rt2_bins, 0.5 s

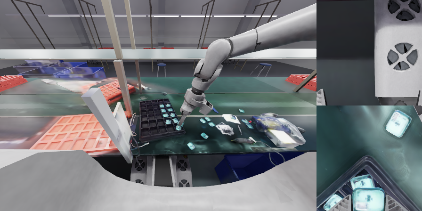R 152 -123 120, 8 13 -99, -86 51 0, 41. L -176 288 -242, 37 0 -93, 0 -100 0, 118. Base. Camera -229 24 564, 78 0 -63, 0 -100 0

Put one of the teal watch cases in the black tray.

0 126 169 123 127 129 197 177 128 128 128 128 128 128 3 128 128 128
